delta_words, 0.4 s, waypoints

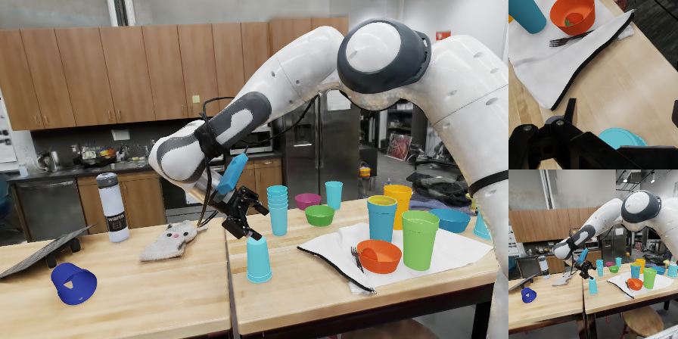R 1 317 642, 74 67 2, -27 33 -90, 88. Camera 489, -2 24 97, 100 8 0

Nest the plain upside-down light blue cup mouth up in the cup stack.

R left 73 down 53 away 4 tipnear 11 ccw 22 tipright 15
